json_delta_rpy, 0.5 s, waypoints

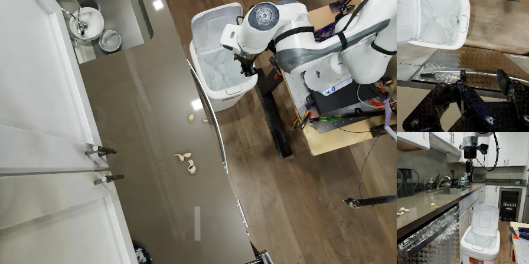R 415 -76 180, 0 -3 -100, -15 99 -3, 50. Camera 668 222 1149, -4 -11 -99, -95 30 0

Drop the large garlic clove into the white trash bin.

{"arm": {"position": {"x": 147.9, "y": 152.6, "z": -44.2}, "rotation": {"roll": 1.2, "pitch": -0.2, "yaw": 27.2}}}
